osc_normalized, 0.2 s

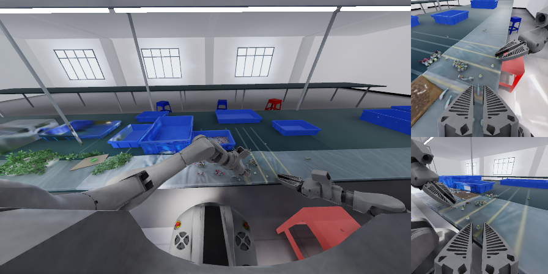R 226 -393 15, 71 60 -37, 64 -77 0, 27. L 250 -212 29, 28 -65 -71, -92 -39 0, 26. Base. Camera -239 26 568, 86 2 -51, 1 -100 -1

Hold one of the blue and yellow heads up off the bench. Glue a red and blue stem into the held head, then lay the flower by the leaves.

[-0.001, -0.002, 0.000, 0.000, 0.000, 0.000, 0.54, -0.002, 0.004, -0.030, 0.005, 0.005, 0.005, 0.57, 0.000, 0.000, 0.000]
